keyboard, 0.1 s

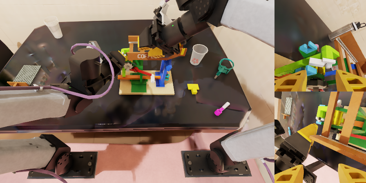R 29 305 372, -67 70 23, 74 64 22, 39. L -71 378 404, 36 26 90, 59 -81 -1, 31. Camera 547, 0 82 57, 100 0 0

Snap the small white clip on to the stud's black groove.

L> a1 r6 s5 i1 l1
